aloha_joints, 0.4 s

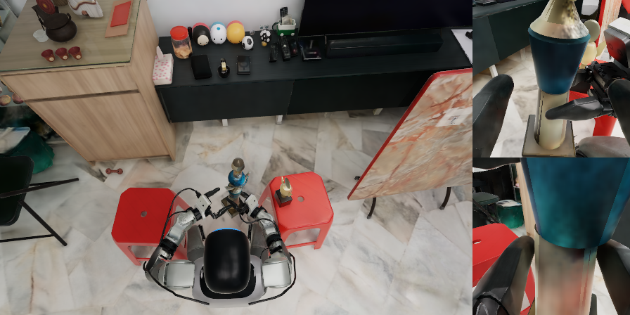R joints -19 -16 22 35 23 -25 35, 341 -13 193, 65 76 -1, 76 -65 -1, 44. L joints -12 36 -26 -8 -33 6 -27, 309 28 256, 56 -81 -15, -82 -57 1, 73. Camera -100 -35 1316, 49 1 -87, -2 -100 -2
[-0.214, 0.635, -0.449, -0.147, -0.584, 0.105, -0.471, 1.00, -0.336, -0.287, 0.385, 0.610, 0.399, -0.436, 0.616, 0.60]

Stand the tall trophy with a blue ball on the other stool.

[-0.367, 0.525, -0.515, -0.003, -0.508, 0.103, -0.460, 1.00, -0.336, -0.287, 0.385, 0.612, 0.399, -0.436, 0.616, 0.00]
